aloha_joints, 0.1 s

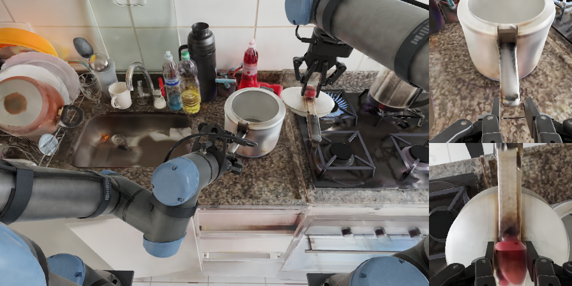R joints -73 -96 -92 -93 98 205, 492 -252 267, -22 7 -97, 17 98 4, 34. L joints -118 -88 -151 18 93 -3, 340 -17 168, 69 -32 -65, -43 -90 0, 28. Camera -108 1 761, 64 2 -77, 2 -100 -1
[-2.067, -1.533, -2.635, 0.315, 1.616, -0.049, 0.32, -1.271, -1.683, -1.603, -1.619, 1.709, 3.581, 0.38]

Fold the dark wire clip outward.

[-2.068, -1.560, -2.653, 0.376, 1.617, -0.049, 0.32, -1.263, -1.709, -1.566, -1.645, 1.735, 3.629, 0.00]
